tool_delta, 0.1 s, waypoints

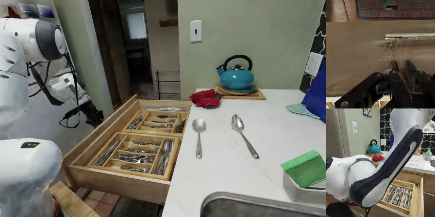R -408 482 827, 43 90 -11, 28 -1 96, 19. Camera 398, -3 43 90, 100 8 0

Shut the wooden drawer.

R443498528501503498499
